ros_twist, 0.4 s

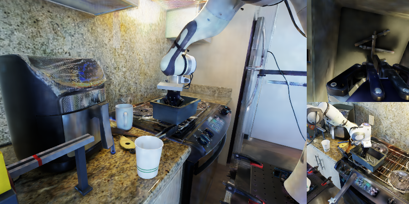R 569 -231 43, -1 -1 -100, 99 10 -1, 6. Camera 205 535 319, 53 -81 -25, -83 -55 3

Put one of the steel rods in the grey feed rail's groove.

twist: {linear: {x: 0.001, y: 0.004, z: 0.210}, angular: {x: 0.00, y: 0.00, z: 0.00}}
gripper: {position: 0.000}
